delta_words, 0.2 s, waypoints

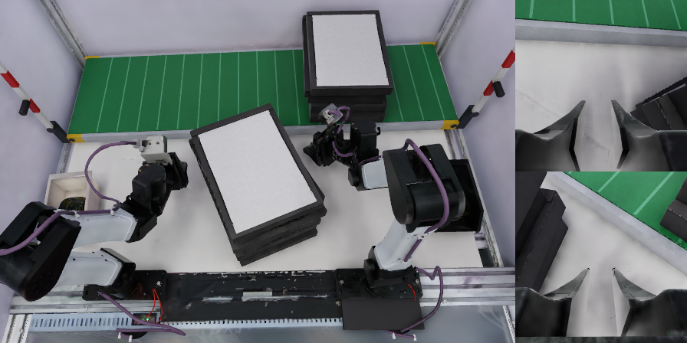R 115 898 543, -66 38 65, 73 13 67, 25. L -245 880 481, 10 35 93, 98 -18 -4, 26. Camera 953, -3 89 46, 100 4 0

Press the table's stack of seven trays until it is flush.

R left 44 down 14 away 29 tipaway 2 ccw 5 tipleft 2 close 1 L right 17 down 27 near 21 cw 1 close 1
